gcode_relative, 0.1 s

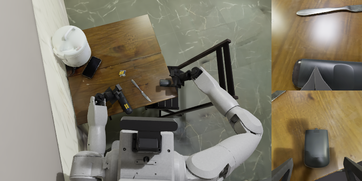R 568 -199 52, 2 66 -75, 100 -4 0, 77. L 466 162 33, 43 -54 -72, -80 -59 -3, 0. Camera 52 37 1393, 31 1 -95, 3 -100 0

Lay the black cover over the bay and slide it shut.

T1 G91 G1 X-0.3 Y4.9 Z-3.1 A0.0 B0.0 C0.0 S77.6
T2 G91 G1 X0.0 Y0.0 Z0.0 A0.3 B0.0 C-0.1 S0.0
